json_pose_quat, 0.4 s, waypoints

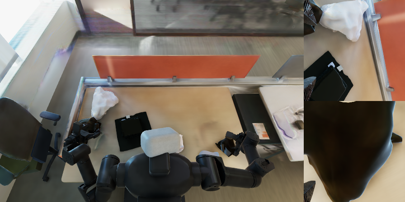R 279 -665 16, 0 -8 -100, 89 -46 4, 92. L 383 440 258, 76 -32 -57, -40 -92 -1, 92. Camera -134 37 1366, 55 -1 -83, -1 -100 1
{"right": {"position": [0.279, -0.665, 0.016], "rotation": [0.034, 0.855, 0.517, -0.019], "gripper": 0.092}, "left": {"position": [0.383, 0.440, 0.258], "rotation": [0.090, 0.865, -0.184, 0.457], "gripper": 0.092}}

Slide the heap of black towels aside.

{"right": {"position": [0.294, -0.639, 0.016], "rotation": [0.030, 0.853, 0.521, -0.017]}}
